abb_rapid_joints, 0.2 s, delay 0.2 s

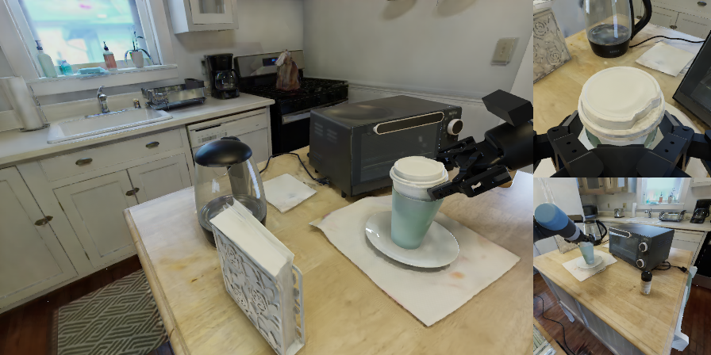R joints -228 -96 149 -154 -37 -76, 459 -12 152, 67 45 -58, 56 -83 0, 85. Camera 310 470 400, 71 -53 -47, -63 -78 -6
MoveAbsJ [-227.8,-95.9,149.3,-154.3,-36.6,-76.4], vmax, fine, tool0;
g_MoveTo 84.5;

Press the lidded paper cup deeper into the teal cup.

MoveAbsJ [-216.3,-100.0,138.8,-139.8,-61.7,-67.6], vmax, fine, tool0;
g_MoveTo 84.6;
